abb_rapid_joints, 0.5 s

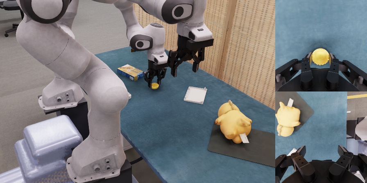R joints -1 -41 -1 -154 1 113 46, 330 -253 299, 0 3 -100, -100 4 0, 85. L joints -6 16 -8 -145 7 161 25, 438 131 26, -1 0 -100, -100 0 1, 43. Camera -266 -999 786, 40 75 -52, 88 -47 0
T_ROB_R: MoveAbsJ [-0.7,-40.6,-0.6,-154.1,1.1,113.2,45.7], vmax, fine, tool0;
T_ROB_R: g_MoveTo 84.9;
T_ROB_L: MoveAbsJ [-5.5,16.4,-8.3,-145.2,7.0,160.9,25.0], vmax, fine, tool0;
T_ROB_L: g_MoveTo 43.4;

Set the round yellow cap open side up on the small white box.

T_ROB_L: MoveAbsJ [-4.8,5.5,-10.8,-150.4,2.5,155.5,27.2], vmax, fine, tool0;
T_ROB_L: g_MoveTo 3.4;
